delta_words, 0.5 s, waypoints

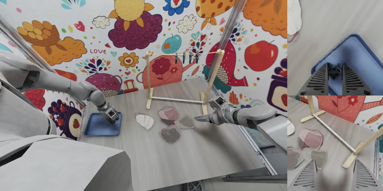R 274 676 337, -20 83 53, 83 -14 53, 119. L -335 789 375, -1 100 -1, -68 -1 -73, 44. Base. Head 15 54. Camera 818, -11 80 59, 99 14 0

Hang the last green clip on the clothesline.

R right 1 tipaway 0 L right 1 down 12 near 2 tipaway 0 close 20 B500500500 E500499
